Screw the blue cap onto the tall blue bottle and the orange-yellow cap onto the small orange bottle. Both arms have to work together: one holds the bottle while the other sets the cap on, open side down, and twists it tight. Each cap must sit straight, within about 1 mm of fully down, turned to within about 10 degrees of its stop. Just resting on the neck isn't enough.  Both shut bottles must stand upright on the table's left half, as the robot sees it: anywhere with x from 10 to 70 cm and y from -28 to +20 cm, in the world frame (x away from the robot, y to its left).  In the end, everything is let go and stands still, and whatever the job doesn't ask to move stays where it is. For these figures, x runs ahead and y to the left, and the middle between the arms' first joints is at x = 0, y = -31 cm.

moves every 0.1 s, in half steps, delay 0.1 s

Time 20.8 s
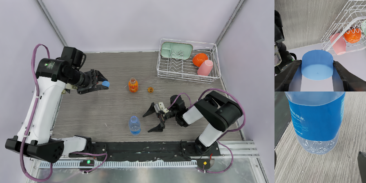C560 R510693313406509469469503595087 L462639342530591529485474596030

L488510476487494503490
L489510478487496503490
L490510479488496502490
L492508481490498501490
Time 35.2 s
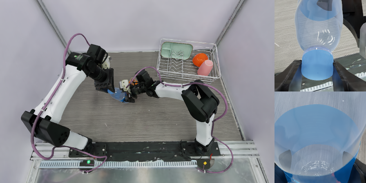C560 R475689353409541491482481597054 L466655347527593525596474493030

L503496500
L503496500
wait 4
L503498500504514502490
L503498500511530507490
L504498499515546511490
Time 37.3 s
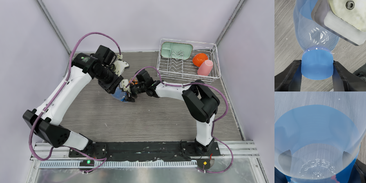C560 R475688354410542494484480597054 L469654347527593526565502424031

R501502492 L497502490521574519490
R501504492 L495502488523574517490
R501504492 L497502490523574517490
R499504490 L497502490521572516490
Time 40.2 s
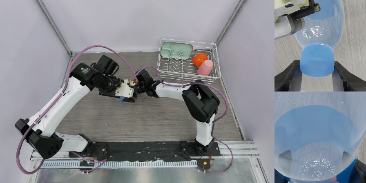C560 R475688353409541491482481596054 L469654345528592526480532407030

R501504502 L502500499499500498522
R501504502 L502500499499498498518
R501504502 L498494513504494499500
R501504502 L496492514504492499500
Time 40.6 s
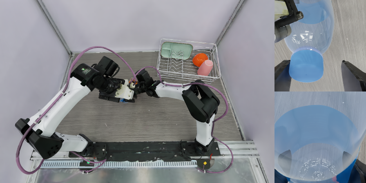C560 R475688352409541491482482597054 L469656342529593522477529407051

R501504502 L496492514504492499500
R501504502 L496492514504492499500
R501504502 L490468506504494499500
R501504502 L483444499504494499500
R501504502 L476420499501490492510
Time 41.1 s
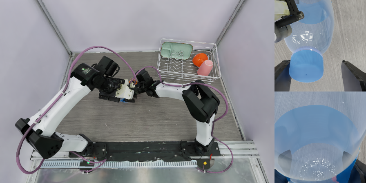C560 R475688352409541491482482597054 L469655342529593522478529407051

R501504502 L470408502497484487510
R481504487497500503490 L472428513489476478507
R461502473492500509490 L479452518481472471500
R440504457488502513490 L486474520477474470500
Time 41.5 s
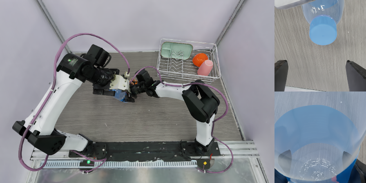C560 R474687353409541492484481597054 L466643344534591524489529405061

R423510440483500517490 L494476521481476469500
R426522437480500514490 L501472517487480472500
R427530439478502514490 L504468517490482469500
R428530443476504515490 L503466521490480469500
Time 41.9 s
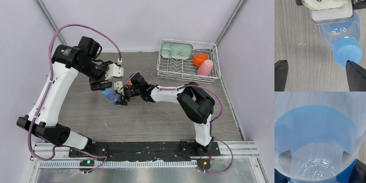C560 R462685345405531490485485598054 L463640348544588518506517402061

R429524445477504517490 L499468524491480471500
R425522440477504517490 L501470526490480469500
R424514441479504518490 L502470524491480468500
R426508447481504518490 L501468523493480470500
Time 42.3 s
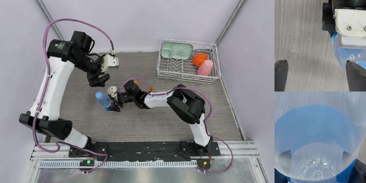C560 R451689337403523489487494599054 L462638352553583518519509402061

R443500467487504516490 L503472516496486477500
R451502476490504516490 L504470517498486476500
R459504482492504515490 L503470519498486476500
R460512481493504514490 L499468524496484474500
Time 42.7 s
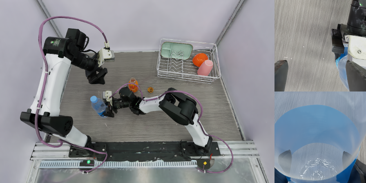C560 R444689332402516489488500599054 L461636354560578519528501404061

R465520477494502508490 L501470523499488477500
R475520479495500507490 L504472520499490480500
R481518487 L504476515500492482500
R486518493 L503474516501492483500
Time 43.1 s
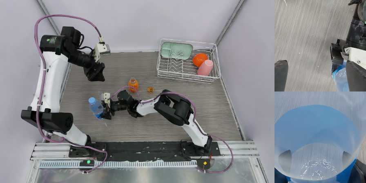C560 R441692330401513489489502599054 L461634357566573520534495406061

R488522495 L500476516501492483500
R488526492 L500474518504492483500
R489526491 L501476520504492483500
R489522491 L501476517505494488500
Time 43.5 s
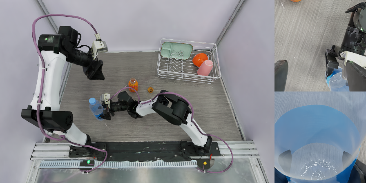C560 R440694330401512489489503599054 L460633358569569521538490408061

R491516489 L501478517508496491500
R491512489 L501480517509498495500
R491508489 L500482516510498497500
R491510489 L500482516510498497500
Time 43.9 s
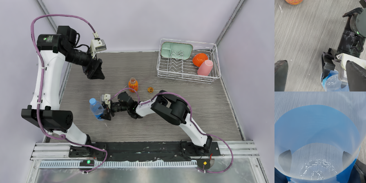C560 R440695330401511489489502599054 L461633358570568521539487409061

R491510489 L500482513510500497500
R494510490 L500484513510500497500
R496508493 L501488510509500498500
R500508497 L501494507
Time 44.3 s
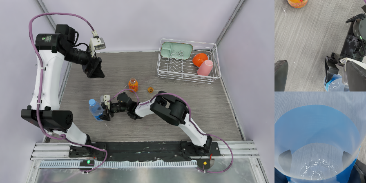C560 R439695329401510489489502599054 L461631359571566523540490409061

R502508499
R503508500
R503508500
R503508500
R503508500
R503508500
R503508500
R503508500
R503508500
R502508499499500498534
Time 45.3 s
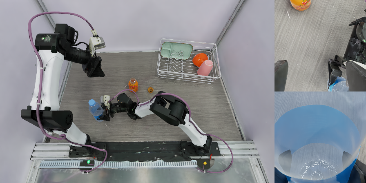C560 R439695329401510489489501599054 L461630360571566525540491409061

R503508500499500498534
R503506500499500498527
hold
R500490500
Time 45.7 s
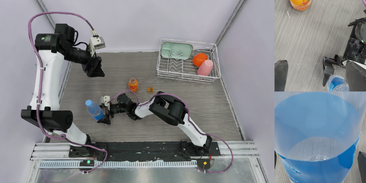C560 R439698329401511489489502599087 L461630360571566525540491409061

R500490500
R500490500
R527488504
R555486506
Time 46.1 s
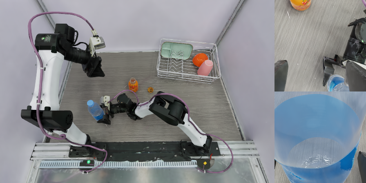C560 R439698329401512489489503599087 L461630360571566525540491409061

R582482509503498500475
R590454516508498506475
R578426523513496512482
R570422517524486503500
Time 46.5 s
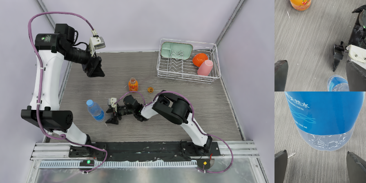C560 R452704328403520489491509599063 L461630360571566525540491409061

R565436505530476493500
R567456498534470479500
R573478490534468469500
R579500488530466461500
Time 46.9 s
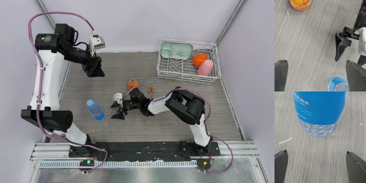C560 R462694331405526485483495598062 L461630360571566525540491409061

R582510488529466457500
R580506490529466457500
R580498490528466458500
R583492490529464460500
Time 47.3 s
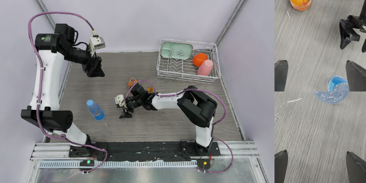C560 R472696330415548477468489594062 L461630360571566525540491409061

R587490494528466458500
R589494503529468457500
R592494506529468457500
R593494513531468456500
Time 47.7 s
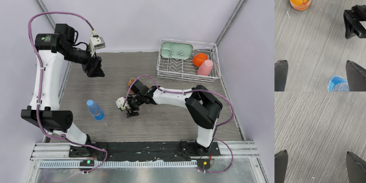C560 R482696331430566473453485587062 L461630360571566524540491409061

R594492518531468456500
R594490528529468457500
R595492535528468455500
R594498546526468454500
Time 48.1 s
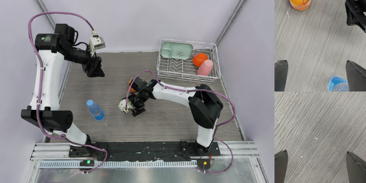C560 R492695335447582477439482577062 L461630360571566524540491409061

R595506553525468452500
R591516561521470451500
R593524566518472450500
R578520555513476460500
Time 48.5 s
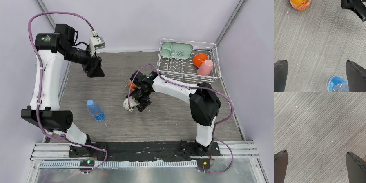C560 R501694344463592484428484568062 L461630360571566524540491409061

R570514558511476464500
R564510563510478465500
R559510576511478467500
R550512552506482474500
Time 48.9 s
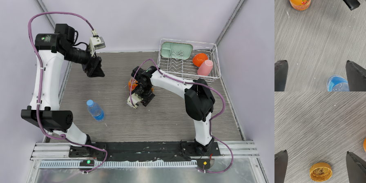C560 R508695357480598491420489559062 L461630360571566524540491409061

R551514548504484473500
R549510545502484475500
R543506553502484477500
R542510546500486479500
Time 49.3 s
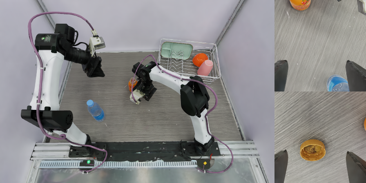C560 R512696367489599497416492554062 L461630360571566524540491409061

R542510530497488481500
R538510520496490483500
R530508514496490483500
R527506514496492485500
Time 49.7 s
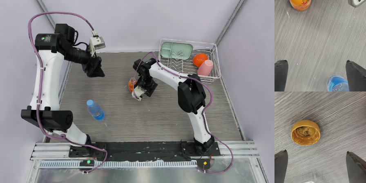C560 R515697373494600500414495551062 L461630360571566524540491409061

R529508512494492487500
R532508510494494487500
R529508509494494487500
R528508508494494487500
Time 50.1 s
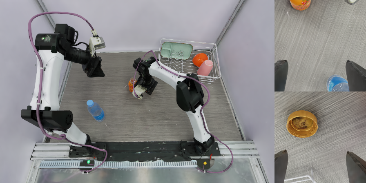C560 R516697376497600501413497550062 L461630360571566524540491409061

R525508505494494490500
R523510499492494491500
R523508496491496492500
R520508493491496492500
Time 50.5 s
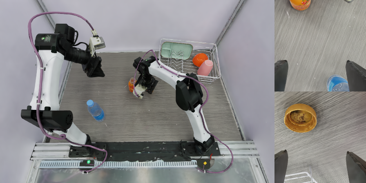C560 R517697378498600502413498548062 L461630360571566524540491409061

R519508492491496492500
R519508492491498492500
R518508490491498492500
R516508491492498494500
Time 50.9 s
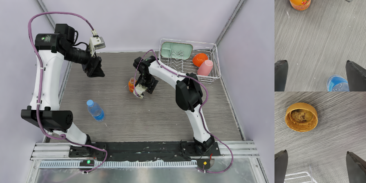C560 R518697378500600501412499548062 L461630360571566524540491409061

R513504491493498495500
R508500494
hold
hold
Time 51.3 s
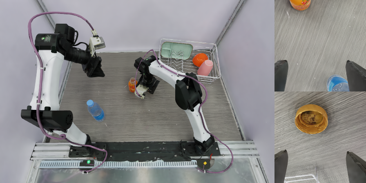C560 R520698377502600498412503547062 L461630360571566524540491409061

hold
R497500503
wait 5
R500518500
R502534499
R502548496
R505552493
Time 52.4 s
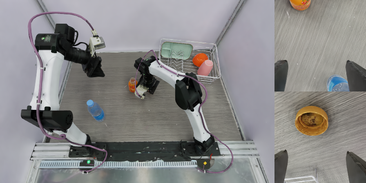C560 R520700377502600498412503547062 L461630360571566524540491409061

R502542496
R502530499
R502526499
R503526497
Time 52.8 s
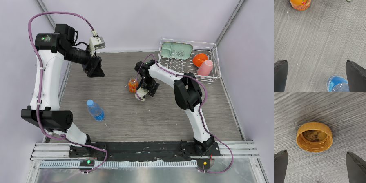C560 R520705376502600498412503547062 L461630360571566524540491409061

R503528495
R505528493
R505528493
R506528492
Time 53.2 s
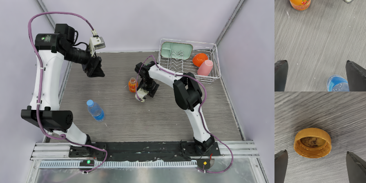C560 R520708376502600498412503547062 L461630360571566524540491409061

R505522493
R505516493
R503512495
R505512493
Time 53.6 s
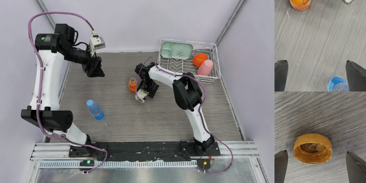C560 R520709376502600499412502547062 L461630360571566524540491409061

R505512493
R506512492
R505512493
R503508495
hold
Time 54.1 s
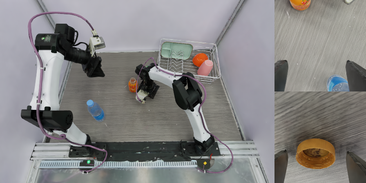C560 R521711375502600498412503547062 L461630360571566524540491409061

hold
hold
hold
R502500499500500500466
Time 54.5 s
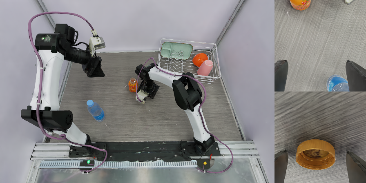C560 R521711375502600498412503547062 L461630360571566524540491409061

R502500499500500500466
R502500499500500500476
R500498500500500500490
R500498500500500500490
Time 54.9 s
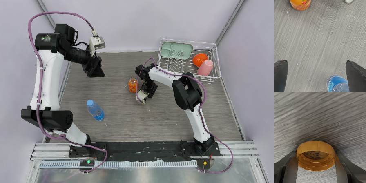C560 R521711375502600498412503547039 L461630360571566524540491409061

R500498500500500500490
R500470500500502503490 L516510491488500495500
R499442498 L532520486475500489500
R498416488496510514490 L550532479462500483500
R499390477494518526490 L565542471449500477500
R499390464488526539490 L575546465442500475500
R498394457486532549490 L575542465443500473500
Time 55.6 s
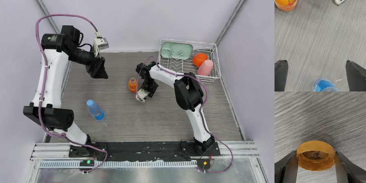C560 R521706374499600495413501550039 L465634358574566516540477411061

R497414447483534551490 L577536466443500470500
R493434443479534552490 L578534468444498469500
R483442446479534552490 L579532470444498469500
R477440454481534555490 L579532470444500469500
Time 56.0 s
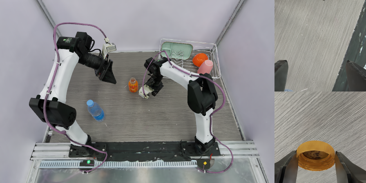C560 R525695366477597488425490565039 L476642353580559498537448423061

R475434458484534558490 L580528471444500469500
R473430460485534560490 L579528472444498469500
R472426461486534561490 L578526471444498469500
R470426462486534561490 L578524471446498467500
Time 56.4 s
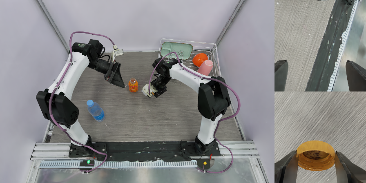C560 R525691359455588486440482578039 L486648348586549485531427439061

R469426463486534561490 L577522474446498467500
R470426465486534561490 L576522475446500467500
R470424468485532563490 L571520476449500467500
R470422468485532563490 L568516479450500469500
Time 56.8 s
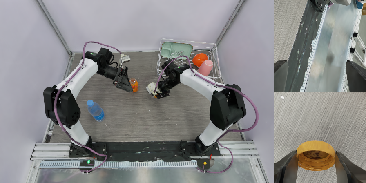C560 R526685351435576490460478589039 L496654344591535477524411460061

R471420469486530564490 L558512482457500471500
R473420468488530563490 L552502484464500473500
R474416470488530563490 L542492488472502474500
R474414472488530563490 L536484487479502476500
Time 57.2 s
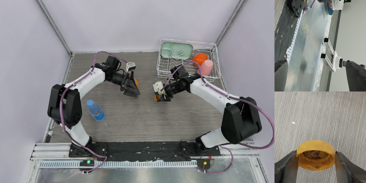C560 R526681346421561496479479595039 L503660342593524473519404480061

R475414474488528563490 L531474487485504476500
R477414473488528563490 L525472484489504478500
R480412473489526562490 L524472482490506479500
R481410474491526560490 L520474480492506481500
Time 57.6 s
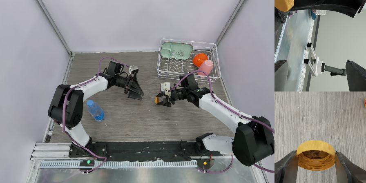C560 R525676339410542508502485599039 L508663342595515474513401492061

R482416489496518548490 L514472483497508484500
R484420490498516544490 L511476482497508484500
R487426490500514540490 L510482484497506487500
R491436484498514538490 L509496479494506490500
